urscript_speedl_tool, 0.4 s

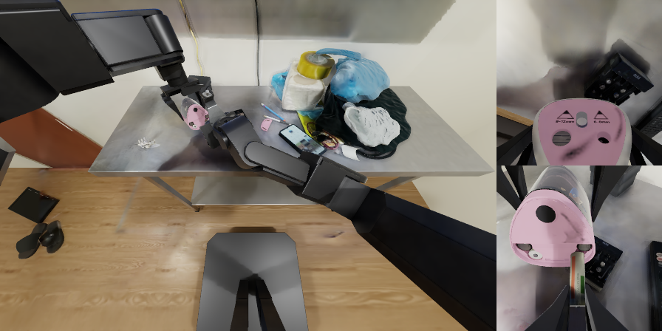R -112 325 328, -50 56 66, 80 0 61, 13. L -188 318 393, 15 96 -21, 79 1 61, 76. Base. Camera 423, 0 87 50, 100 0 0

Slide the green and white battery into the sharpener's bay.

speedl(in_tool([0.014, -0.004, 0.000, 0.01, -0.28, -0.02]), a=5) # right
rq_move(255) # right
speedl(in_tool([0.000, -0.002, 0.002, 0.01, 0.00, 0.00]), a=5) # left
rq_move(116) # left
set_base([0.000, 0.000, 0.000])
